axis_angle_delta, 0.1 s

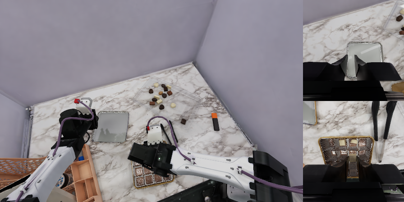R 239 -63 79, 47 -8 -88, -17 -99 0, 25. L 516 169 97, 80 -29 -53, -35 -94 0, 26. Camera 125 -10 756, 50 -17 -85, -34 -94 -1

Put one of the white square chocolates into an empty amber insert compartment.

right position: 0.0 0.0 -0.7; rotation: 0.08 0.92 0.37 0.4; gripper: 0.0
left position: 0.0 0.0 0.0; rotation: 0.07 -0.96 0.27 0.1; gripper: 2.6
